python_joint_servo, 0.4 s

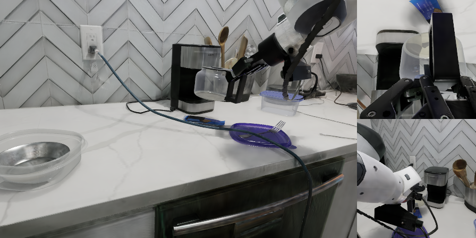R joints -17 -14 -9 -140 74 149 -98, 542 -202 164, 77 18 -61, -21 98 3, 28. Camera 44 316 254, 79 -52 -31, -54 -84 5
arm.servo_j([-0.303, -0.246, -0.159, -2.447, 1.297, 2.608, -1.719])
arm.gripper.move(0.028)

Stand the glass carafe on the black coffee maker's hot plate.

arm.servo_j([-0.293, -0.006, -0.149, -2.229, 1.347, 2.688, -1.694])
arm.gripper.move(0.000)
